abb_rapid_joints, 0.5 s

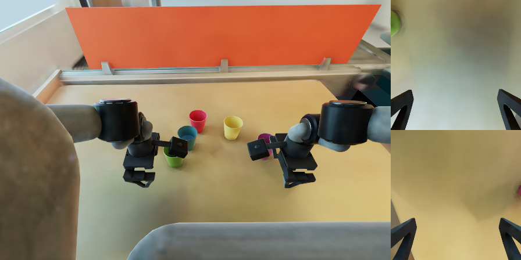R joints -55 72 -75 -142 -7 59 -58, 347 -177 189, 1 -1 -100, 100 1 1, 89. L joints -55 73 -74 -141 -6 59 -58, 350 186 189, -1 1 -100, -100 -3 1, 89. Torso joints 640. Base. Camera 62 60 634, 70 -1 -72, -1 -100 0
T_ROB_R: MoveAbsJ [-55.0,72.3,-75.3,-142.1,-7.3,59.2,-57.9], vmax, fine, tool0;
T_ROB_R: g_MoveTo 89.2;
T_ROB_L: MoveAbsJ [-55.2,73.0,-74.3,-140.8,-5.6,59.0,-58.3], vmax, fine, tool0;
T_ROB_L: g_MoveTo 89.5;
Set_torso [640.0];
Set_base [0.0,0.0,0.0];

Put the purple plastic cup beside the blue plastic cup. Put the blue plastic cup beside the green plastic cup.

T_ROB_L: g_MoveTo 89.2;
Set_base [25.3,2.1,0.0];
